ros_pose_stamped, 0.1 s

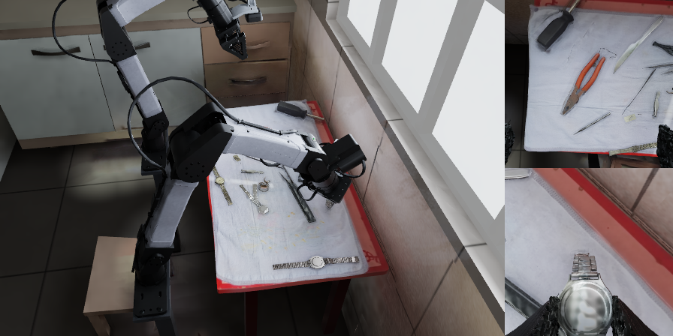R 465 -95 96, 39 41 -82, 70 -71 -3, 35. L 280 277 313, 47 0 -88, 2 -100 1, 94. Camera 149 -784 884, 11 71 -70, 99 -15 1
right_pose: {position: {x: 0.4650, y: -0.0946, z: 0.0962}, orientation: {x: -0.886, y: -0.357, z: -0.269, w: 0.125}}
right_gripper: {position: 0.0351}
left_pose: {position: {x: 0.2800, y: 0.2771, z: 0.3128}, orientation: {x: 0.969, y: 0.010, z: 0.245, w: 0.004}}
left_gripper: {position: 0.0940}

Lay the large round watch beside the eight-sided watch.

right_pose: {position: {x: 0.4583, y: -0.1183, z: 0.0977}, orientation: {x: -0.887, y: -0.327, z: -0.305, w: 0.116}}
right_gripper: {position: 0.0242}
left_pose: {position: {x: 0.2799, y: 0.2770, z: 0.3129}, orientation: {x: 0.969, y: 0.010, z: 0.245, w: 0.005}}
